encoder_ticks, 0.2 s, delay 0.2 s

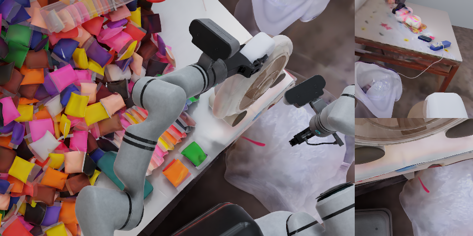R joints -11 63 -93 -124 -111 -91 206, 144 -380 89, 0 0 -100, -3 -100 0, 59. L joints -107 -119 84 30 110 62 -157, 360 -312 286, 7 -77 -64, -96 -23 18, 45. Camera 154 5 1223, 18 -11 -98, -53 -85 0
1928,2765,989,636,790,1010,4393,59,830,695,2999,2392,3299,2748,263,45

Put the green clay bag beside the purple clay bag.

1927,2764,990,636,791,1011,4393,59,848,678,3003,2398,3300,2735,276,5
